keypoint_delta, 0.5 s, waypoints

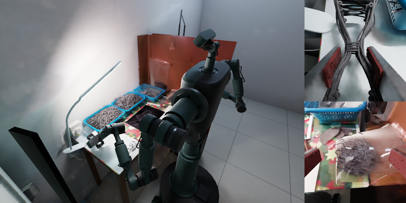R 256 728 1199, -62 64 45, 59 1 80, 86. L -379 786 675, -51 77 39, 61 1 79, 30. Camera 826, 0 56 83, 100 0 0

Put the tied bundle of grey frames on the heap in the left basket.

R502502501500500500500500500 L497419500490499485525500535
